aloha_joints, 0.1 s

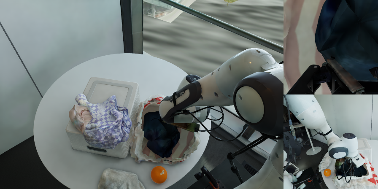R joints -29 12 18 -146 14 162 22, 470 -73 81, 10 12 -99, 73 66 16, 59. Camera 60 336 969, 56 -33 -76, -51 -86 0
[-0.499, 0.211, 0.310, -2.549, 0.247, 2.833, 0.392, 0.67]

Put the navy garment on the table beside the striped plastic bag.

[-0.562, 0.247, 0.383, -2.574, 0.365, 2.929, 0.273, 0.72]
